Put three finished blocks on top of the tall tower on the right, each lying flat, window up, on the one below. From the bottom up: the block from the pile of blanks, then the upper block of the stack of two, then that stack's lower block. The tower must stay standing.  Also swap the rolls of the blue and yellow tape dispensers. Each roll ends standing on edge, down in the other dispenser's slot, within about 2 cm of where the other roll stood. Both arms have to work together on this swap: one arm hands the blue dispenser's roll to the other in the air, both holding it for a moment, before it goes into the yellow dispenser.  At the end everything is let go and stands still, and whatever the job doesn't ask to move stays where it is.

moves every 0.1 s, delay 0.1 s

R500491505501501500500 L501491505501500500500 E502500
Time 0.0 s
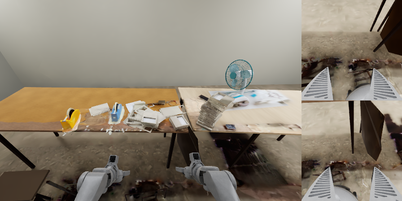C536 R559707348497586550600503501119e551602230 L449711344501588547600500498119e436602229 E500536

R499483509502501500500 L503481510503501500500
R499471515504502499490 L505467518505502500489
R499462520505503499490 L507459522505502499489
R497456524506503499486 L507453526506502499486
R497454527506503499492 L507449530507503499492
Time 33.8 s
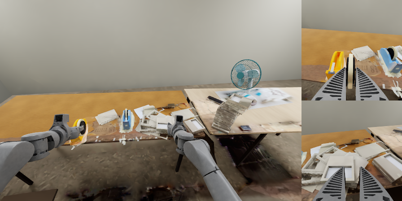C536 R542664402503556583600504494043e556607250 L393647379486562577599500517026e399587231 E500536

R500506509 L475499525
R500506512 L467498533
R500508514 L460496539
R500509515 L457495542
R500509513 L457494542
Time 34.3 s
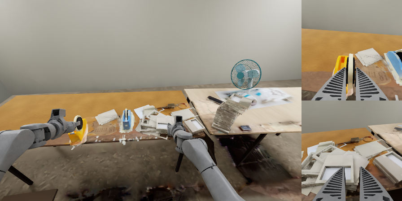C536 R543669407503557582600504493043e555606254 L378649394487563577599500517026e395582244 E500536

R500509510 L458492540
R499508507 L471501531
R498507505 L482510522
R497506504 L493515512
R497506503 L497514507
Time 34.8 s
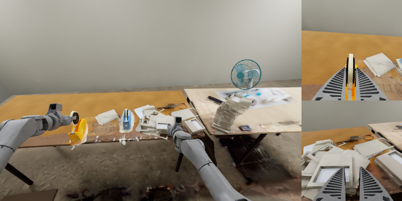C536 R544675410504557582600504493043e554605258 L366654406486562577599501517026e394577259 E500536

R497505503 L500513504
R498504503 L501512502
R498501502 L501506502
R497498501 L501501501
R497498501
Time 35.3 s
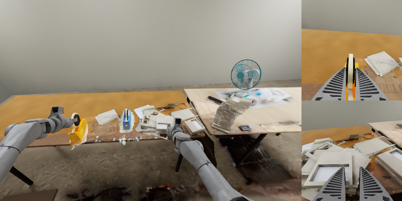C536 R544677410504557582600504493043e554605259 L366658407486562577598501517026e395578261 E500536

R497498501
R497498501
R497498501
R499499501
hold
hold
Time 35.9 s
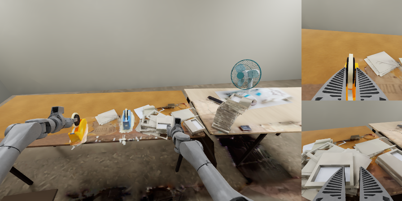C536 R543676411503556583600504494043e554605259 L366658407486562577598500517026e395578261 E500536

hold
R500499500500500500460 L500503501
R500499500500500500460 L500506500
R500500500500500500477 L500511500
R500500500500500500492 L501514500
R500500500500500500492 L501519500
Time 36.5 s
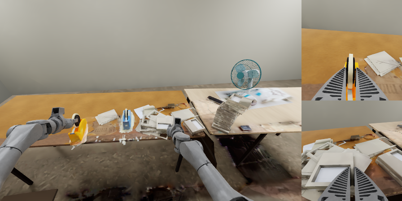C536 R543676411503556583600504494009e554605259 L366661407486562577598500517026e396579263 E500536

R500500500500500500492 L500523500
L500523499
L500519500
L500511500
L500504500
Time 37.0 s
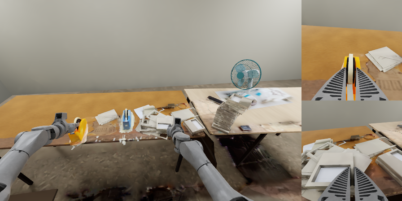C536 R543676411503556583600504494009e554605259 L366670407486562577598500517026e398580265 E500536

hold
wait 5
R500489500 L500500500500500500524
R500478500 L500500500500500500524
R510465497501504500492 L500500500500500500521
R519458493501507500492
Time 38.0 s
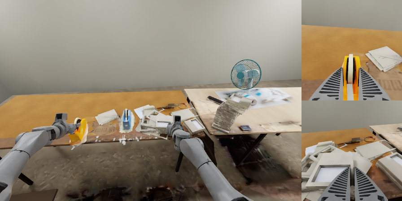C536 R544668411505555583600503492009e553605257 L366671407486562577598500517046e398581264 E500536

R527456488502511499492 L501493494
R533457485502513499492 L502486487
R536458483502514499492 L502478475499500500508
R538457483503514499492 L504474467499501500508
R537458484503514499492 L505473465499501500508
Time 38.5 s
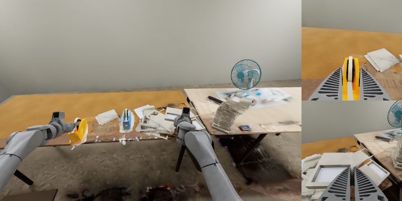C536 R561645405524551583596502471009e550606252 L367660401487561578599500517053e395580255 E500536

R538458484503515499492 L506477465499501500505
R538458484503515499492 L506484473499501500505
R540459483503515499492 L505490479
R543462482503515499492e477492503 L503496488
R545464482502516499492e475490507 L501500495
